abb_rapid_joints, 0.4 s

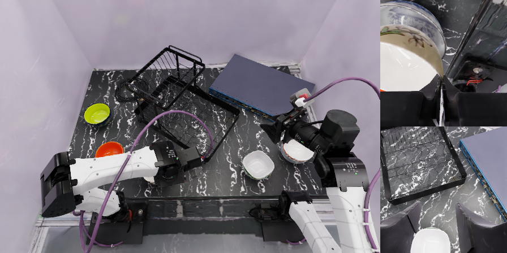R joints 1 35 48 -31 -33 -9, 225 -212 288, 79 56 -27, 58 -82 0, 46. L joints -69 80 58 -71 -8 7, 91 150 108, 12 10 -99, -96 -25 -14, 3. Camera -126 25 850, 51 2 -86, 0 -100 -2
T_ROB_R: MoveAbsJ [0.6,35.4,47.9,-31.3,-33.3,-9.1], vmax, fine, tool0;
T_ROB_R: g_MoveTo 46.0;
T_ROB_L: MoveAbsJ [-68.7,79.8,58.2,-71.0,-8.0,7.0], vmax, fine, tool0;
T_ROB_L: g_MoveTo 2.6;

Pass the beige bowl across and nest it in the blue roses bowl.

T_ROB_R: g_MoveTo 44.9;
T_ROB_L: MoveAbsJ [-68.7,80.5,51.5,-61.1,-9.0,6.5], vmax, fine, tool0;
T_ROB_L: g_MoveTo 0.0;
